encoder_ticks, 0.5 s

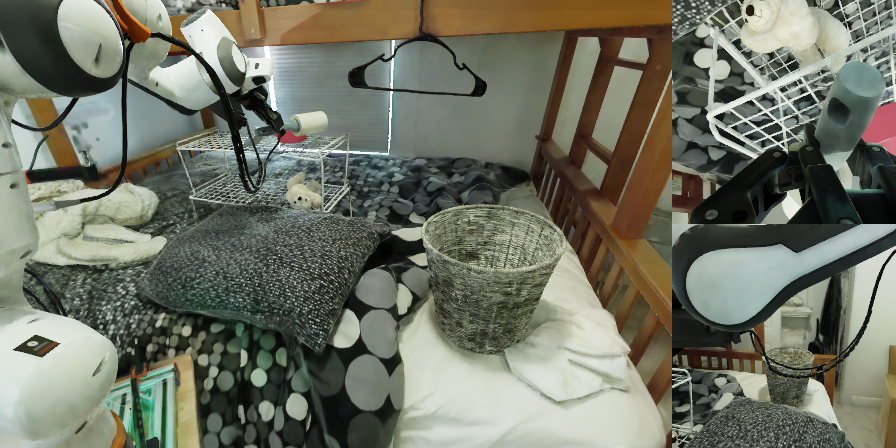R joints 50 12 6 -98 -25 144 56, 467 603 400, 49 33 -81, -29 94 20, 24. Camera 247 -357 623, 32 81 -49, 92 -40 -5
2613,2189,2112,933,1764,3683,2687,24

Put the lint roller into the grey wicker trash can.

2569,2083,2091,826,1844,3689,2771,0
